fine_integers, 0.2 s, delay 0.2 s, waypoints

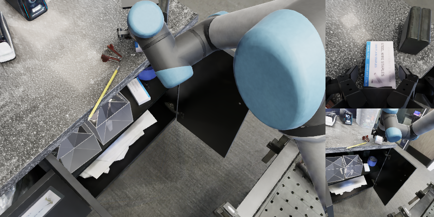R 786 -88 404, 44 -36 -82, -63 -78 0, 74. Camera 309 348 1154, 31 -35 -88, -74 -67 0
78626,-8815,40423,26606,-9454,8290,7430

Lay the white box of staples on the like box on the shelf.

78738,-8968,40358,26520,-9482,8413,7419
